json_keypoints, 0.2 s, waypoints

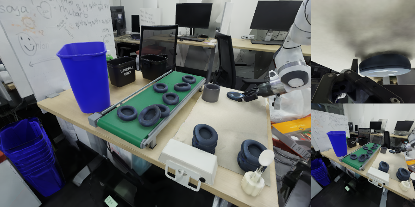R 592 -362 14, 73 25 -63, -31 95 1, 89. Camera 180 481 465, 72 -45 -53, -53 -85 0
{"arm": {"points": [503.6, -391.6, 89.8, 608.5, -413.4, 13.1, 574.6, -310.1, 14.5]}}

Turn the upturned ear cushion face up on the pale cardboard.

{"arm": {"points": [505.5, -391.6, 90.3, 611.7, -414.7, 15.7, 578.5, -311.1, 15.8]}}
